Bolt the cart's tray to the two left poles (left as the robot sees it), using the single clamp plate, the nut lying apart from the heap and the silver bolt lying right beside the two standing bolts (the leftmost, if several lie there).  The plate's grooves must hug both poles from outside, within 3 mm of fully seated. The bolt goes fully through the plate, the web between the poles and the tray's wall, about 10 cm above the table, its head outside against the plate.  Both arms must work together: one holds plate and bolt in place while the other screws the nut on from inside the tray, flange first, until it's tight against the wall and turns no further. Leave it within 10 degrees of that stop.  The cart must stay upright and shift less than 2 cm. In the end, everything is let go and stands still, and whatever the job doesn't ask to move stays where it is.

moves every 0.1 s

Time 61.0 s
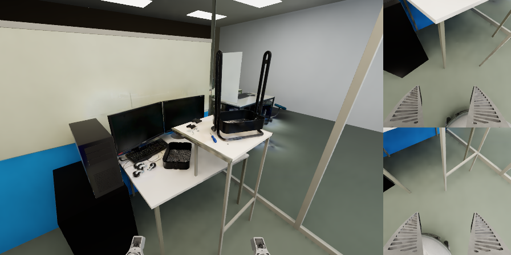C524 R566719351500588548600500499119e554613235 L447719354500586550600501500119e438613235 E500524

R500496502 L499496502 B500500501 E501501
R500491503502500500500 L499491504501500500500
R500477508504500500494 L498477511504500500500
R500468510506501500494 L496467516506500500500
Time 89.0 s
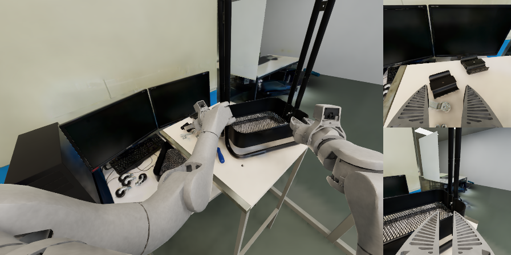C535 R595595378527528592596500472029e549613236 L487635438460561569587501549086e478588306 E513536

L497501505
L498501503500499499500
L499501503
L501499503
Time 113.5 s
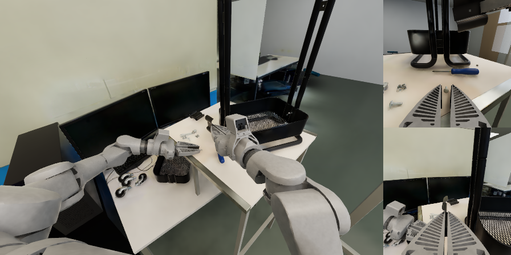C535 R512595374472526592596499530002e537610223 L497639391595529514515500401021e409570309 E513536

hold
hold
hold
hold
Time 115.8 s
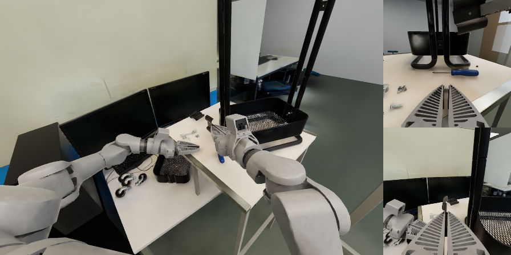C535 R512595374472526592596499530002e537610223 L498636392595529515515500401010e406568308 E513536

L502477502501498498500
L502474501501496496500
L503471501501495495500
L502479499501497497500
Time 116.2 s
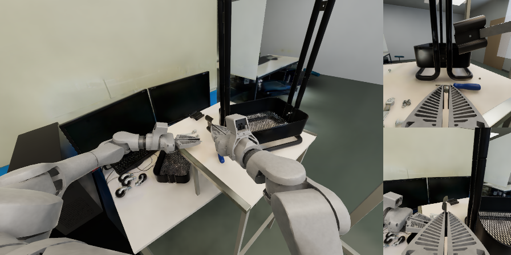C535 R512595374472526592596499530002e537610223 L499626393595523520521500402010e401564303 E513536

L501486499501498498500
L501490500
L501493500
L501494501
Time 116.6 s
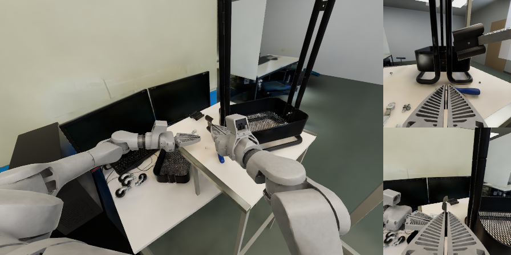C535 R512595374472526592596499530002e537610223 L500622392595522522522500402004e399563302 E513536

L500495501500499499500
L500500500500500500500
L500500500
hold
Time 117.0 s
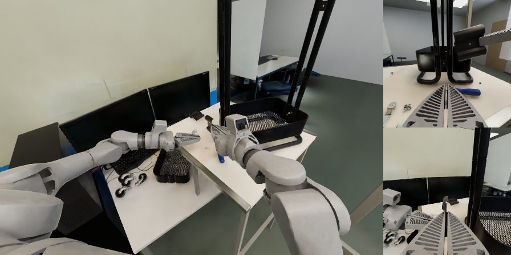C535 R512595374472526592596499530002e537610223 L499622393595522522523500403004e398562302 E513536

L501498500
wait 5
L502501500
L503502500
L506506502499500503510
L509509503499500505510
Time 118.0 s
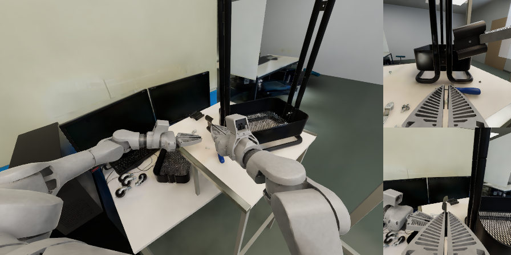C535 R512595374472526592596499530002e537610223 L501624393595525521522500402010e399562302 E513536

L514511503499500506517
L516514504499501507513
L515515503499501505511
L513514504500500502506
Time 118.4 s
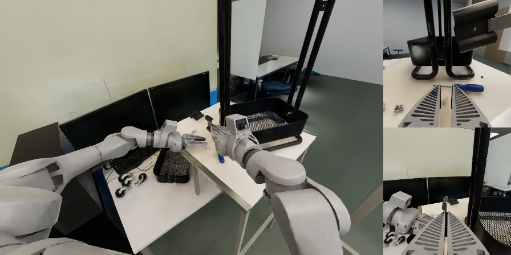C535 R512595374472526592596499530002e537610223 L507630393593533519520500402027e401562305 E513536

L508514503
L505510503
L503506503
L502504502
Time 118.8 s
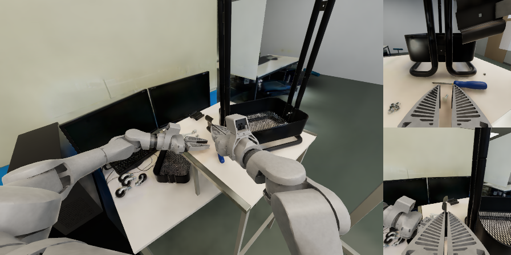C535 R512595374472526592596499530002e537610223 L509634394592533520521500402028e403565306 E513536

L501503501
hold
hold
hold
hold
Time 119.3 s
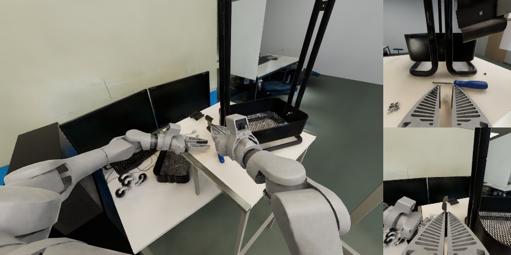C535 R512595374472526592596499530002e537610223 L509634394592533520521500402028e404565306 E513536

hold
L500502501500501500500
L500504501500502499500
hold
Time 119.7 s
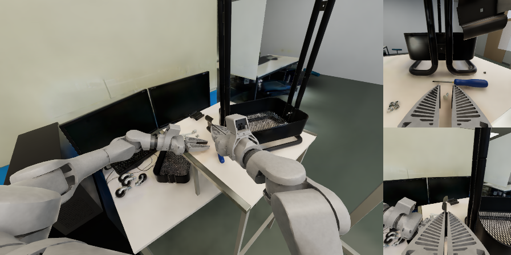C535 R512595374472526592596499530002e537610223 L509636394593532519520500402028e406566308 E513536

L501501501500502499495
L500502500500503498495
L500502501501503498500
hold
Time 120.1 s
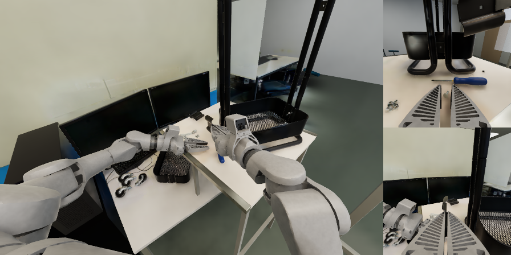C535 R512595374472526592596499530002e537610223 L508637394594531516516500401023e409568310 E513536

L501499501
L501501501500501499500
L500502500500502499500
hold
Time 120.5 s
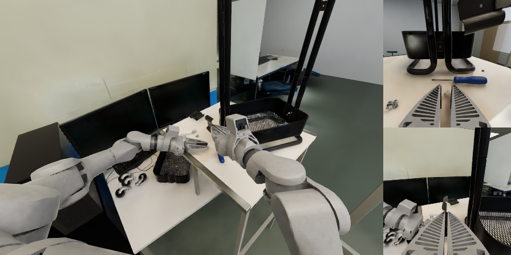C535 R512595374472526592596499530002e537610223 L508637395594530514515500401023e411569311 E513536

L501500501
L501501500
L501502500
L500502500
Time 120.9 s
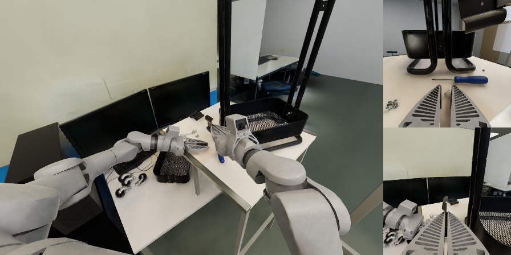C535 R512595374472526592596499530002e537610223 L508638395594530514515500401023e412569311 E513536

L500502499
L500502499
hold
hold
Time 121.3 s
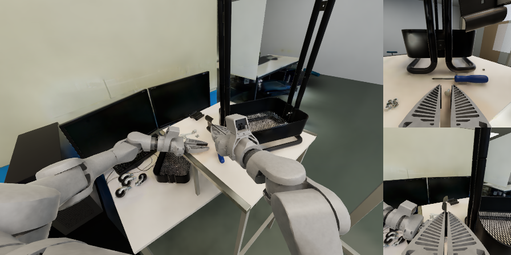C535 R512595374472526592596499530002e537610223 L508639395594530514515500401023e413570312 E513536

hold
hold
L501500499500500499485
L501500500500500499485
hold
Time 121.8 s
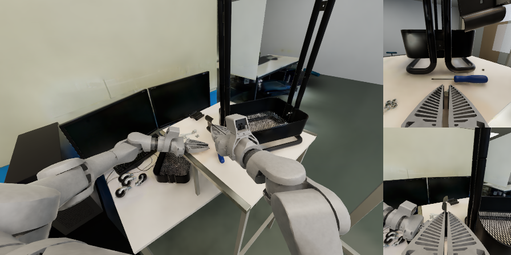C535 R512595374472526592596499530002e537610223 L509639395595529514514501401011e413570312 E513536

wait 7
L499499500
L499498500
L499498500500498500500
L499498501500495500500
